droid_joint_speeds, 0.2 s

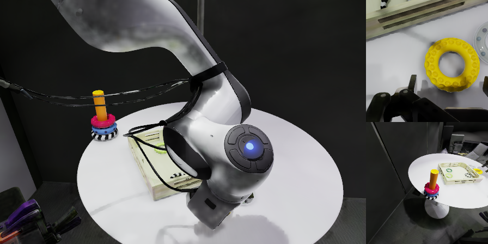R joints -13 34 -16 -118 67 136 48, 548 -213 46, 34 39 -85, 77 -64 1, 88. Camera 183 -484 522, 60 64 -47, 73 -68 0

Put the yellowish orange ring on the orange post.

[-0.01, 0.05, 0.00, 0.03, 0.03, 0.01, -0.01, 0.00]
